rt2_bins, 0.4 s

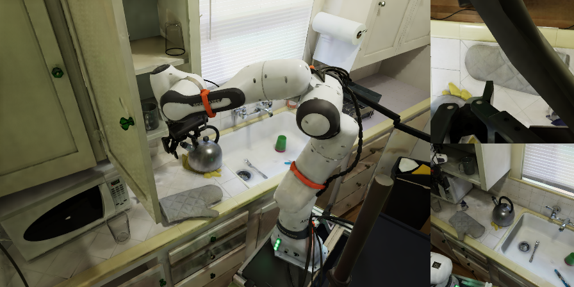R 412 147 390, -13 -12 -98, 23 96 -15, 82. Camera -250 738 1105, 52 -60 -61, -76 -66 0

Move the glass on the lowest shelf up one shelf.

0 190 97 180 101 39 129 108
